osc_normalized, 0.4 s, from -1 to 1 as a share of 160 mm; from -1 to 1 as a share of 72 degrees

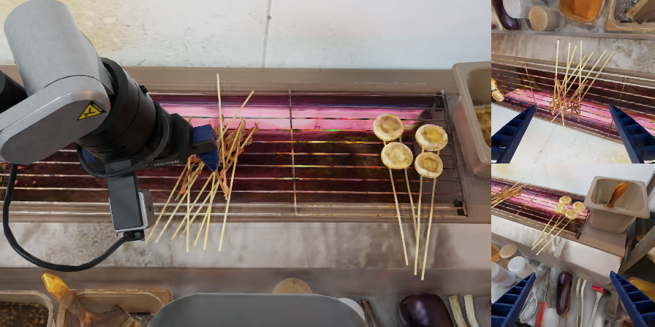R 243 -411 290, 74 33 -59, 40 -92 -1, 102. L 406 62 288, 12 -30 -95, -4 95 -31, 102. Camera 16 -4 1043, 47 -4 -88, -1 -100 4

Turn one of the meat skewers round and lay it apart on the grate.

[0.000, 0.000, 0.000, 0.000, 0.000, 0.000, -1.00, 0.179, -0.077, -0.078, 0.049, -0.034, 0.013, -0.20]
